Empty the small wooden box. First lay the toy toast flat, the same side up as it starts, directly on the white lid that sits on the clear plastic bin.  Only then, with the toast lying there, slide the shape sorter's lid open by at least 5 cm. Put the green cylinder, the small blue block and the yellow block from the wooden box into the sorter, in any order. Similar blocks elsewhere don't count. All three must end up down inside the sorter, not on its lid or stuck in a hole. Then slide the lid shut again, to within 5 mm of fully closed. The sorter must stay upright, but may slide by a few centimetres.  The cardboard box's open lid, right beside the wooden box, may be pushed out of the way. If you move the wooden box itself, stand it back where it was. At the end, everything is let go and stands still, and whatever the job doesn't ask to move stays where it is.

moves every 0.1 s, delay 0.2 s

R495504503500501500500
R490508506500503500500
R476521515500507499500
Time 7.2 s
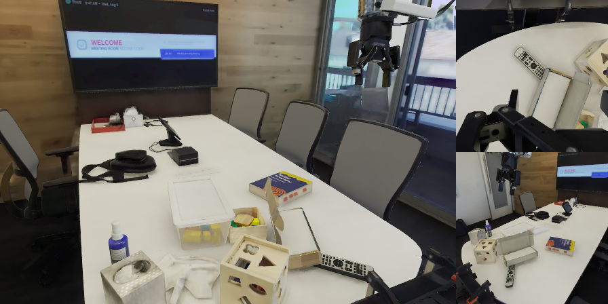C520 R589527437502597474406493468087e618452340

R462532524500512499500
R446544532500516499500
R437552537500519499500
R433555540500520499500
R433556541499521499500
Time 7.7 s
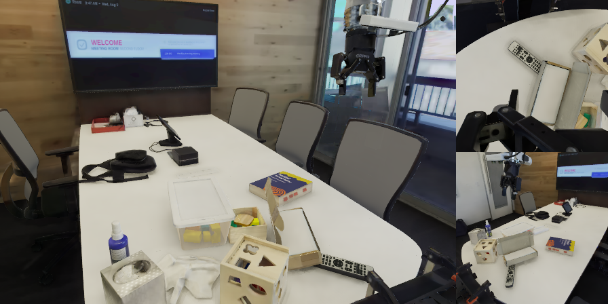C520 R579536442500597475403494478087e615453346

R433555541499521499500
R433554541499522499500
R433553541500522499500
R432553541500522499500
R432554541500522499500
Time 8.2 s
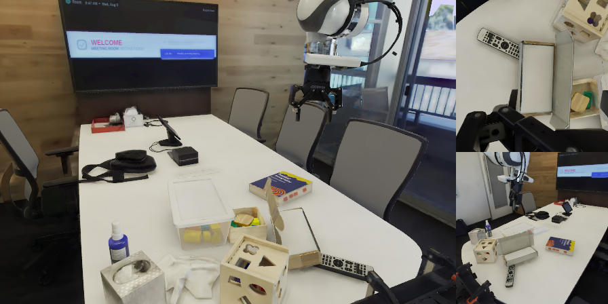C520 R556558454496597475400496502087e605459364

R432554541500522499500
R432555542499522499500
R431555542499522499500
R435558541500520499500
R438560539500519499500
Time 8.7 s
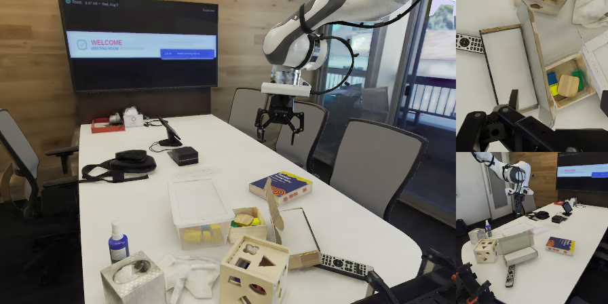C520 R533578467492597477404498527087e592472381

R447565534500515500500
R454568530500513500500
R465572525500509501500
R472574521500506501500
R479567517500504501500
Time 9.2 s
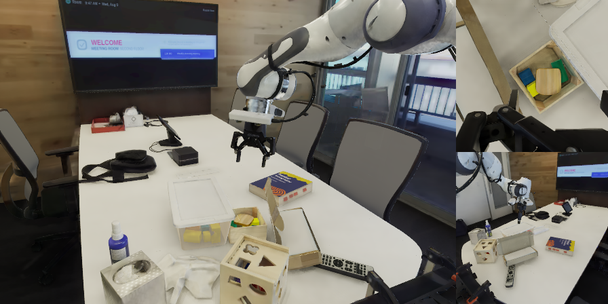C520 R515602476489597479410500544087e581492394

R482558513500503501500
R485541510
R487527508
R490512505
R493503502
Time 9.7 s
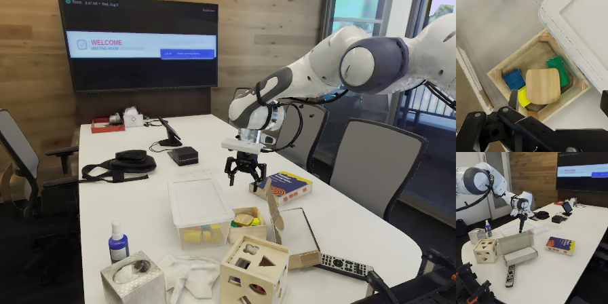C520 R511625480489597479412501547087e575510400

R494499501
R495498500
R495498500
R495498500
R495498500
R495498499
R496499499
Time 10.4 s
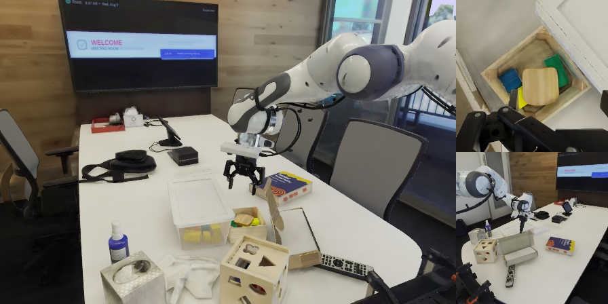C520 R510627480489597479412500547087e575513401

R498499499
hold
hold
hold
hold
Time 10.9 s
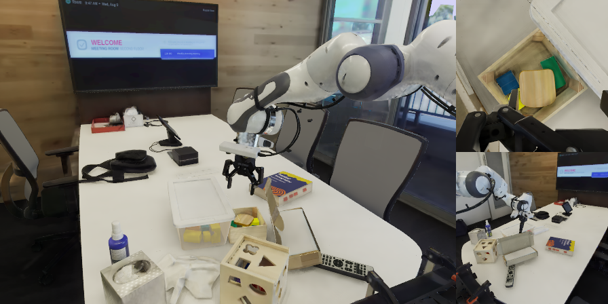C520 R508627480488597479412499548087e575513401

R509503500
R518505501
R532510501500499500491
R544514501500498500491
R543512499500496500492
R544513498499496500500
R543515496499495500500
R526520497499496500500
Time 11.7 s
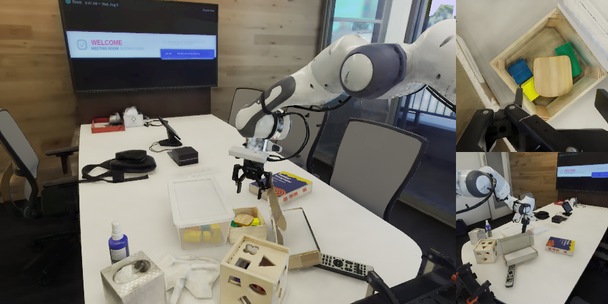C520 R518632483488597480413499549078e578513402

R509525499500496500500
R486525502500497501500
R469527505500497501500
R467523507501497501500
R469526506
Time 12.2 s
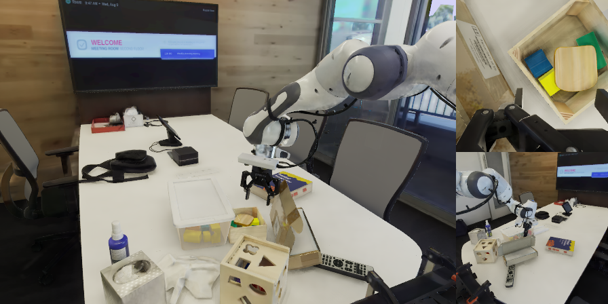C520 R524639482488597479412500548078e579514404

R475527504
R484522503
R492522501
R497520499
R499518497
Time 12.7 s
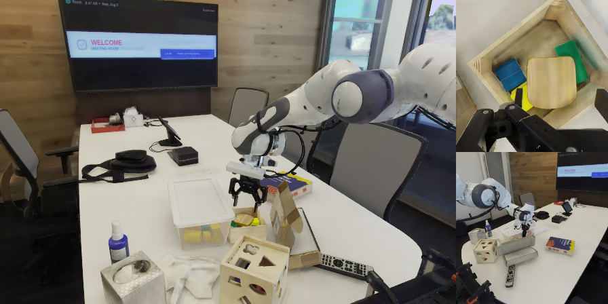C520 R513647483487597481412498547078e575526404

R500513497
R499512497
R499511497
R499511497
R499511497
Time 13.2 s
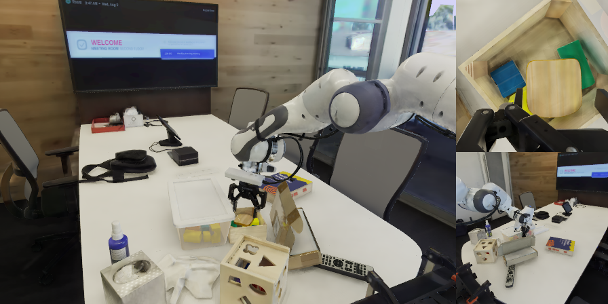C520 R513652483488597481411498546078e575531404

R499510497
R498510498
R499508498
R500506497
R500505498
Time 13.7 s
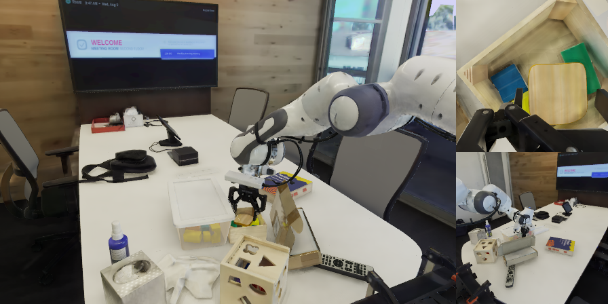C520 R513654481488597480411499546078e575532404

R500504499
R500504499
R500504499
R500504499
R500504499
R500504499
R500503500
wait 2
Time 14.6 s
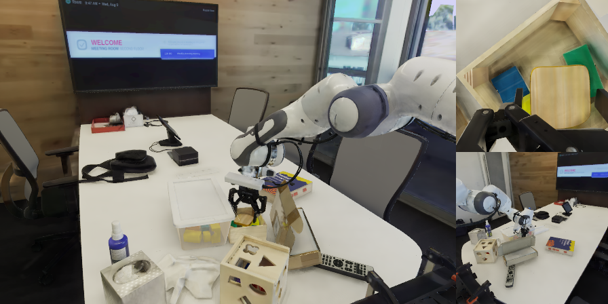C520 R513655481488597479411499546078e575533404

hold
hold
hold
hold
hold
hold
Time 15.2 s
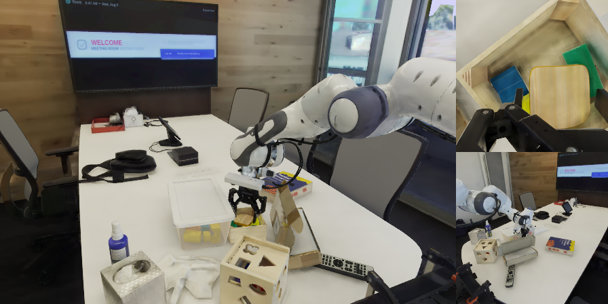C520 R513655481488597479411499546078e575533404

hold
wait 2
R500499499499499500460
R500499499499499500460
R501500499499499500460
R501500499499499500460
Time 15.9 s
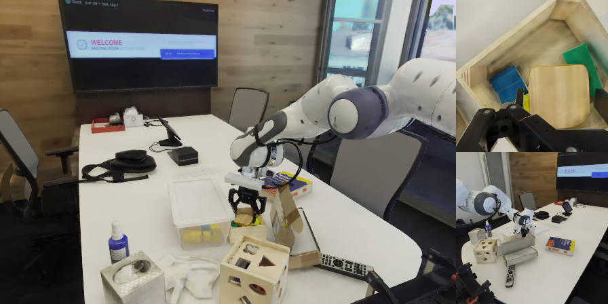C520 R513656481488597480411499546072e575534404

R502501498499500499460
R502500498499500499460
R502500498499500499460
R502500498
R502500499
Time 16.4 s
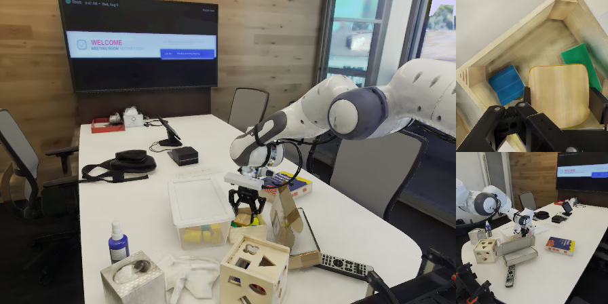C520 R513655481488597479411499546063e574534404

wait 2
R502497500
R502495500
R502487499
R503479498
R504469497
R505460495
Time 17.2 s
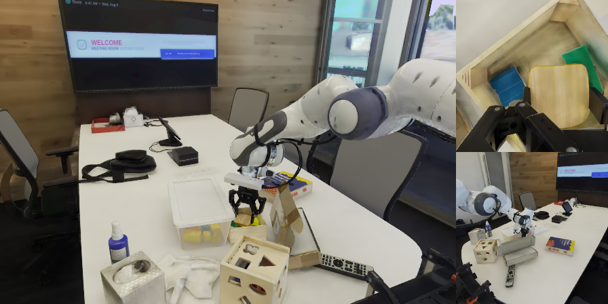C520 R513655481488597479411499546063e575533404

R507449492
R508442490
R507437488
R506435486
R495442481
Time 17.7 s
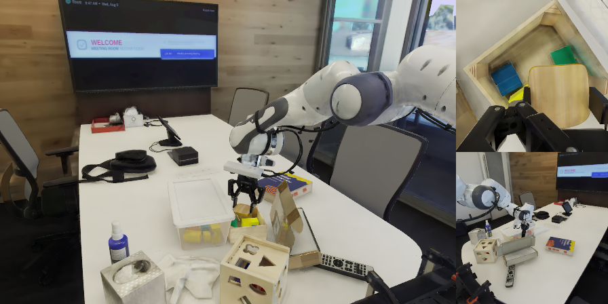C520 R512643482487597480411498546063e575525403

R483449476499503498490
R466465470499507498490
R453478466500510498490
R446489466500513498490
R443496468500514499490
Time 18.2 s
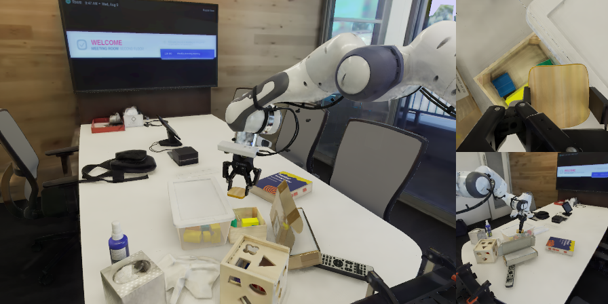C520 R505626479487597479412498547063e573514400

R448504478501513500490
R453512487501511501490
R463521496502508502490
R471528502502506502490
R480526505502504503490
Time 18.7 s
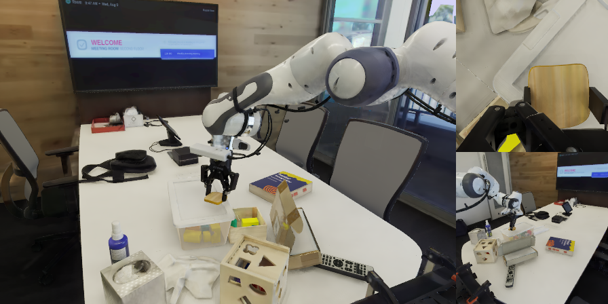C520 R486626467488597479418502557063e566515395

R485522507502504503490
R488513508502504503490
R488506508502503503490
R490501507502503503490
R492498504502503503490
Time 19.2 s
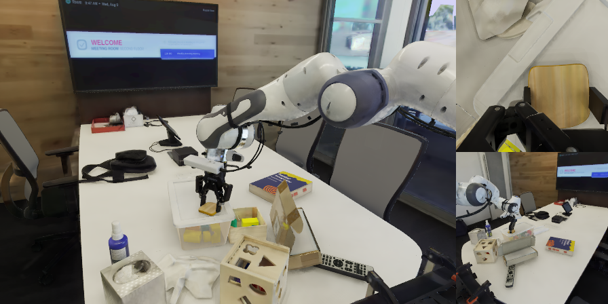C520 R482635466488597480419502558063e563525395

R493498503501503502490
R494498503501503502490
R494498503501503502490
R494498502501503502490
R494498502501503502490
R494498503501503502490
R496499503
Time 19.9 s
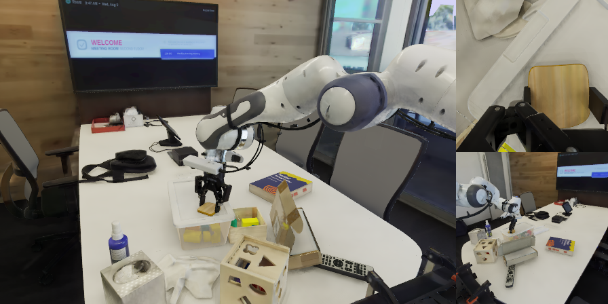C520 R481635467487597480419501559063e563526395

R498499502
hold
hold
hold
hold
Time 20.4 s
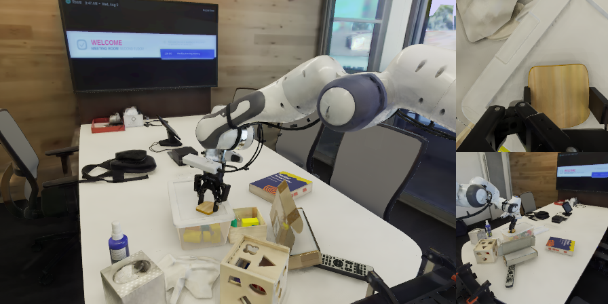C520 R480635468485597481421499561063e563526395

hold
hold
R501500499500500500515
R501500499500500500515
R501500499500500500515
R501500498500500500511
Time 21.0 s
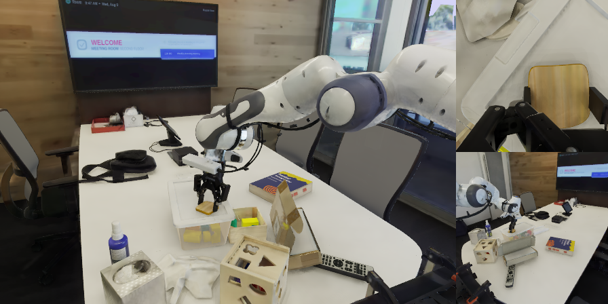C520 R480635468485597481421499561065e563526395

hold
R501500498
R501499498
R501498499
R501498499
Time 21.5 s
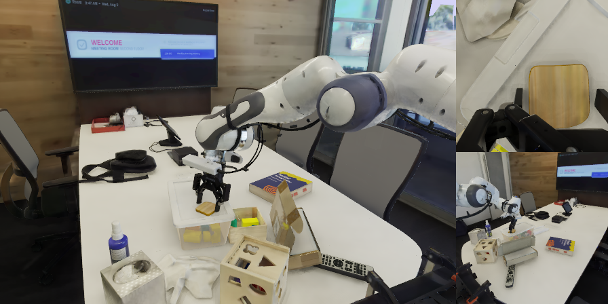C520 R480635468485597482421499561078e563526395

R500498499
R500498499
R500498499
R502490496
R504483493
R510468483
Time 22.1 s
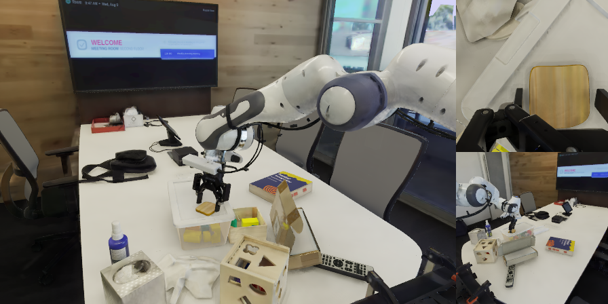C520 R480635467485597482421499561078e563524394

R515456473
R522454457501498499500
R529456444502496498500
R535466432504494496475
R542479423505492494475
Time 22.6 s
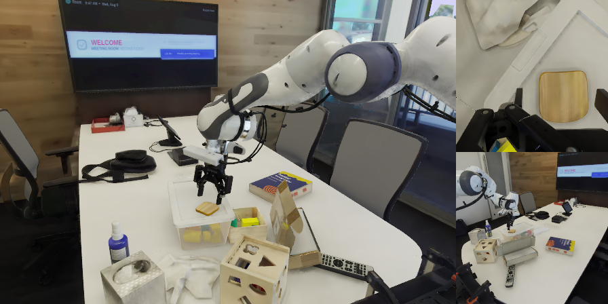C520 R482624462484597483421498562078e564510391

R549493417506490491460
R552502417508489490466
R548502422510489491460
R542497427511489492464
R535497435510491494460
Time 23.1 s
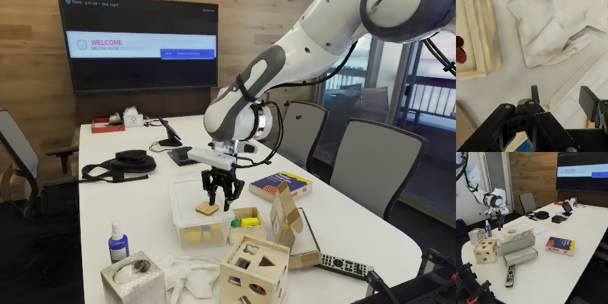C520 R492617437492599488416499555044e568485376

R529499441509492495469
R522504455507494497478
R516507466506495498487
R508507481504497499500
R502505491503498500500
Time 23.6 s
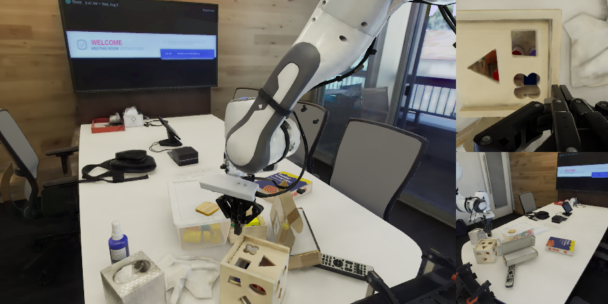C520 R505620411500600497412501547002e571473363

R496501500503498500500
R493498505503498500500
R490496506503498501500
R489495507503498501500
R488495507502498501500
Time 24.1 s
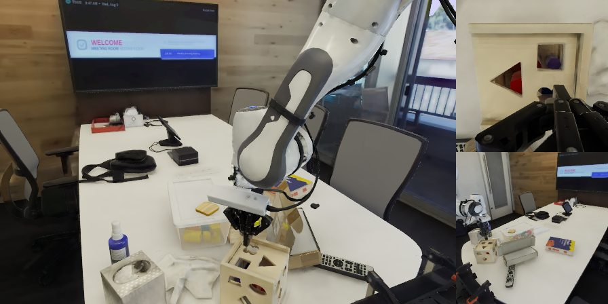C520 R510623406501600498411502546000e572471360

R488496507
R489497506
R490498505
R492500503
R495502502
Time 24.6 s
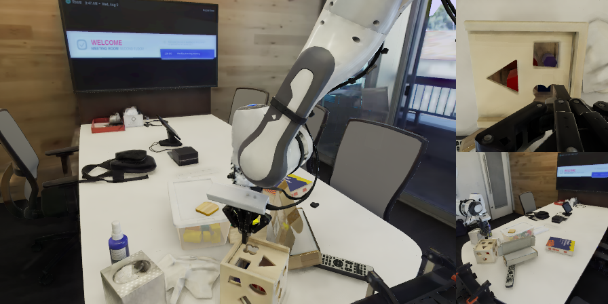C520 R509621407500600500411500545000e572471360

R498503500
R500504500
R500505499
R500504499
R500503499
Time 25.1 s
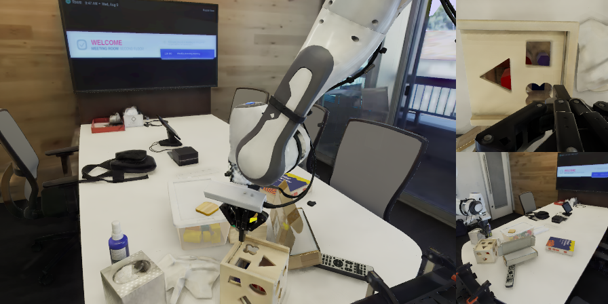C520 R507621408499600501411499545000e572471360

hold
hold
hold
hold
hold
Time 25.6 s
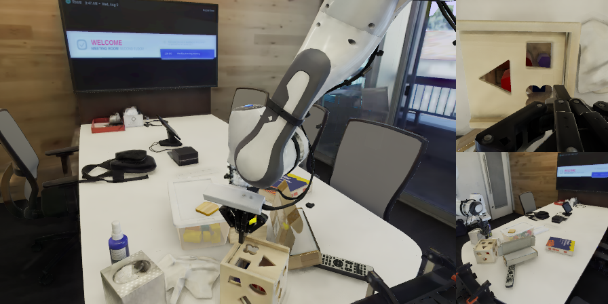C520 R507622408500600500411500545000e571472360

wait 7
R500504499
R499509498
R497515497
R497520497
R495522499
R493522501
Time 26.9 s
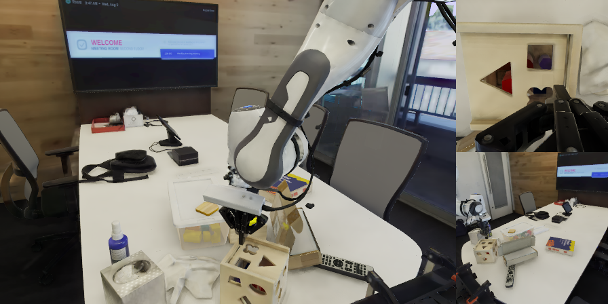C520 R507623407501600499411501545000e570473361

R492519503
R493518504
R493516505
R493516505
R493515505
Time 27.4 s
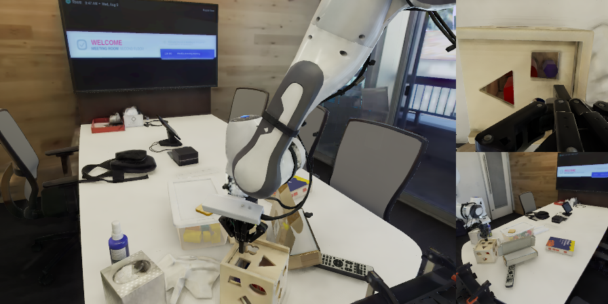C520 R507628405502600498410503544000e568475362

R494515504
R499514501
R504513499
R515513494
R525513488
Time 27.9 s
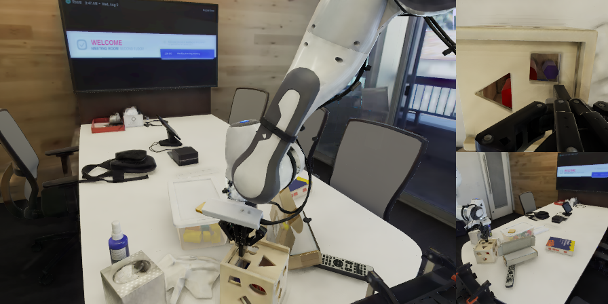C520 R507631406502600498410503545000e566477363

R535513483
R544513479
R549513477
R551513476
R551513475
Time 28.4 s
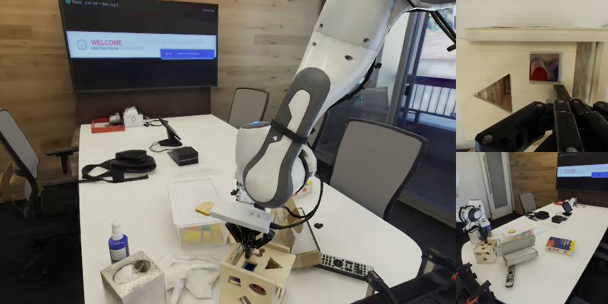C520 R512631403500600500411500546000e569475362

R549513476
R541513480
R537513482
R533513484
R531513485
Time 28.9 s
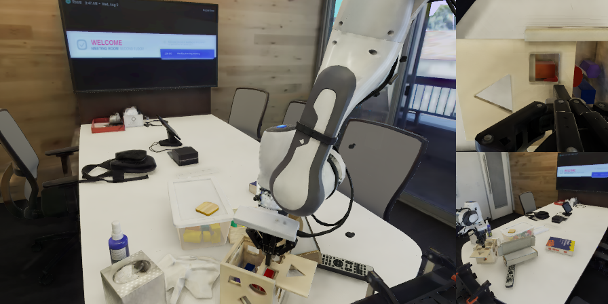C520 R524631397499600500411500546000e573470361

R528513486
R526513488
R524513489
R523513489
R523513489
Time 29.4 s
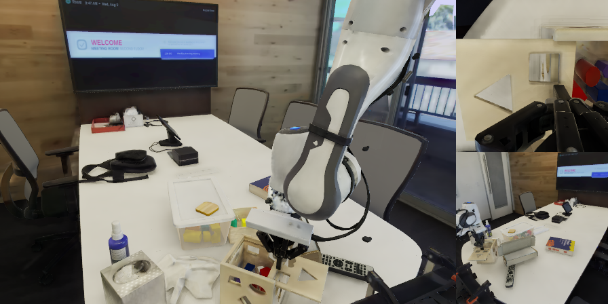C520 R530631394499600500411499546000e575469360

R523513489
R520513491
R517513492
R515513493
R514513494
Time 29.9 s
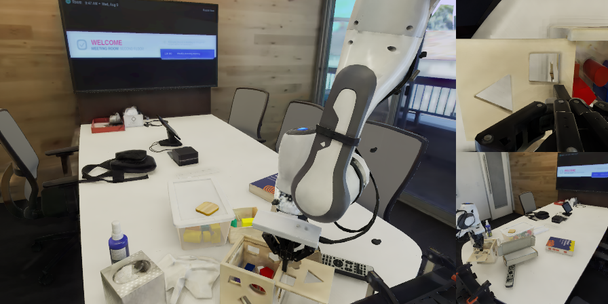C520 R533631393499600500411499546000e577468360

R514513494
R513513494
R513513494
R513513494
R511508495
R509503496
R508488497
R506474498
R503462508501501499514
R500452518501504500508
R495458537502511501506
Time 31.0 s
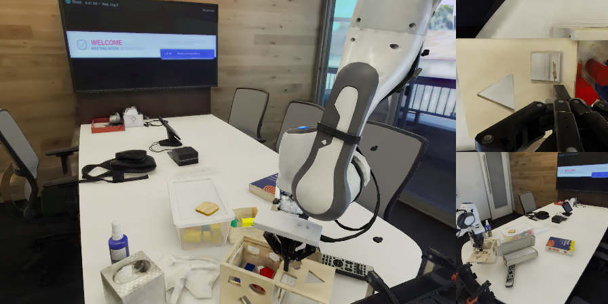C520 R534629393500600499411501547001e578467359

R490468553502517502500
R486482569502521501513
R483494579502524501513
R481502584502526501511
R479509587502527501500
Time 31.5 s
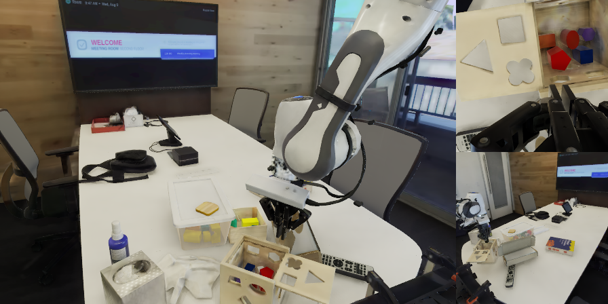C520 R531616408498600501421498561014e585463357

R478513587502527500513
R477514587501527500513
R477513588501527500511
R477512589502526501500
R477512589502526501510
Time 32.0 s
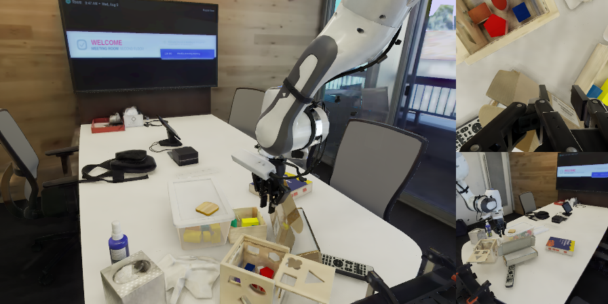C520 R526614438497600503446496584033e578470366

R477513588502526501510
R477523580502522500510
R478532573502519500500
R479549558502513500500
R481562547501508500500
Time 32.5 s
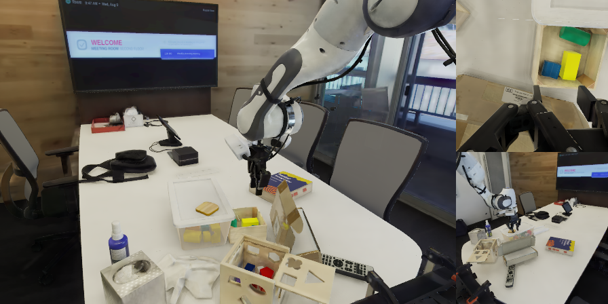C520 R520616467497600506475494597044e570484378

R484569534501504500500
R486570525
R487564518
R488557515
R488547513503500501500
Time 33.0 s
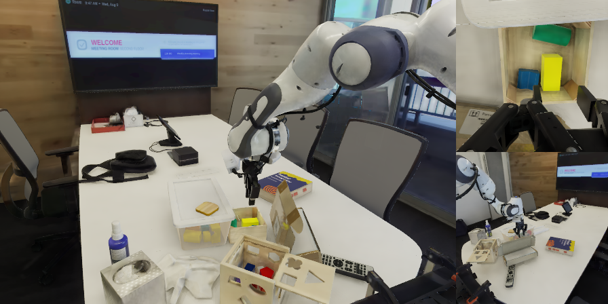C520 R518635479499600505485495599044e564504388

R489539512503499502500
R490529510504499502500
R491522509503499502500
R493515507503500502500
R495510504503500503500
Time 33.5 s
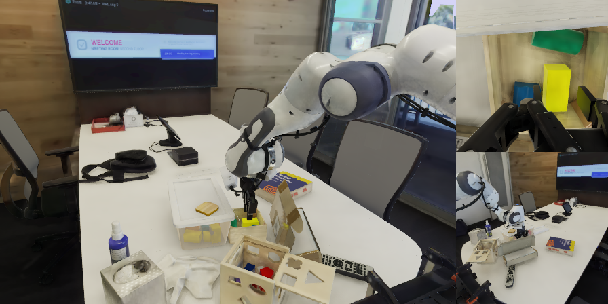C520 R517650481500600504484496599044e562516392

R495507503503500503500
R495506503503499502500
R496506503503499502500
R496506503503499502500
R496506503503499502500
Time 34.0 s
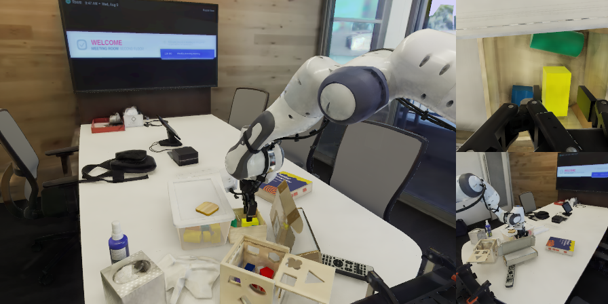C520 R517651481499600505485495599044e562518392

R496506503503499502500
R497505502503499501500
R498504500
R499502499
R500500499
hold
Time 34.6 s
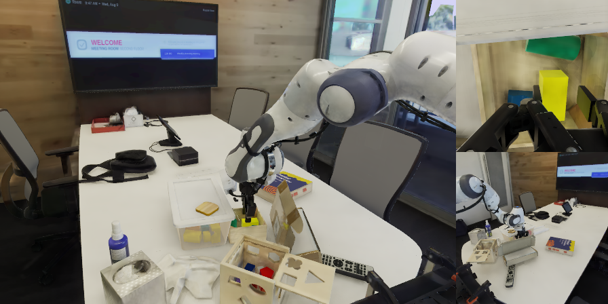C520 R516653482498600507486493599044e562519392

R501498499
R502498499
R502498500
R503498500
R502499499
R502499499
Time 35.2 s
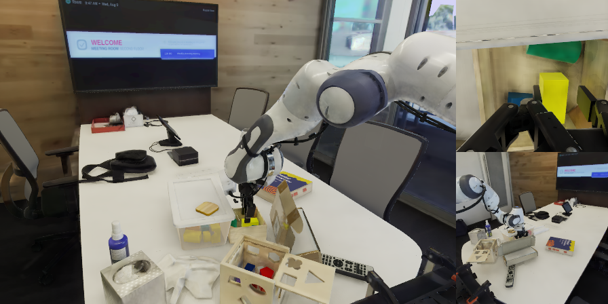C520 R515653482497600508484492598044e562520392

R501499499
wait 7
R500503499499499500500
R500506499
R500509499
R499512500
R498515501
R498514501
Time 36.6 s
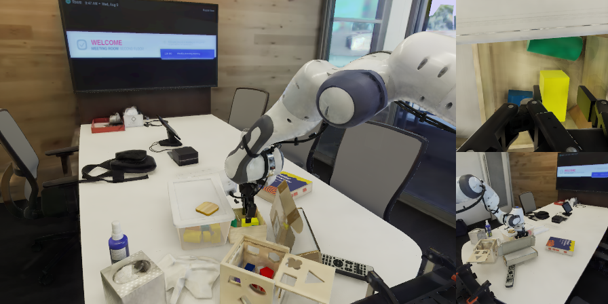C520 R516653482498600508484492598044e561520392

R497515502
R495515503
R495513504
R494511504
R493510505
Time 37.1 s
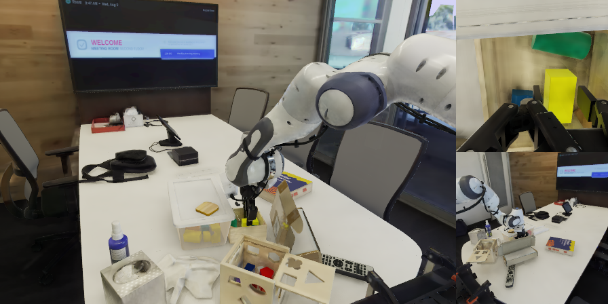C520 R517655481499600507484493598044e561521392

R493509505
R493508505
R493508505
R493508506
R495506506
R497504505
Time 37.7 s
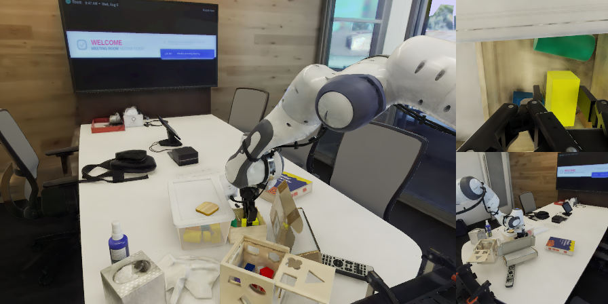C520 R516657481499600507484493598044e561522392

R499501504
R500499502
R500498500
R500498499
R500498498
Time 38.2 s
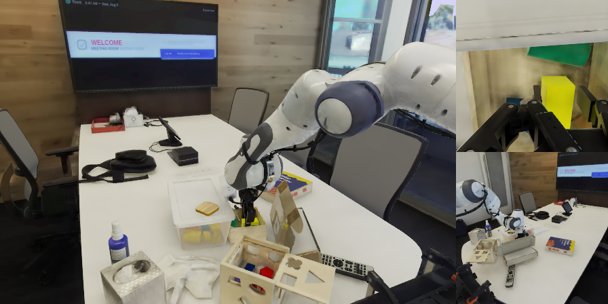C520 R515658483498600507483492598044e562525393

R501499497
R501499498
R501499498
R501499498
R501499498
R501499498
R501499498
R501499498
R501499498
R501499498
R501499498
R501499498
R502499498
R502498499
R502498499
R501498500
R501498500
